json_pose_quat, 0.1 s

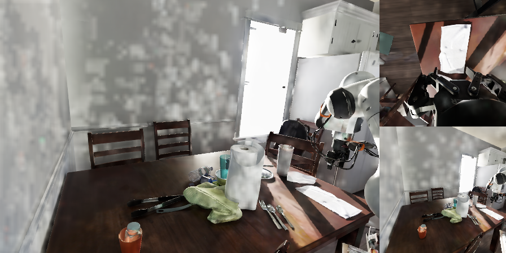R 705 154 171, 2 2 -100, -86 51 -1, 88. Camera -564 188 587, 78 59 -22, 61 -79 5
{"arm": {"position": [0.705, 0.154, 0.171], "rotation": [0.012, -0.495, 0.869, 0.003], "gripper": 0.088}}

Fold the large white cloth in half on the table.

{"arm": {"position": [0.691, 0.149, 0.174], "rotation": [-0.001, -0.488, 0.873, -0.001]}}
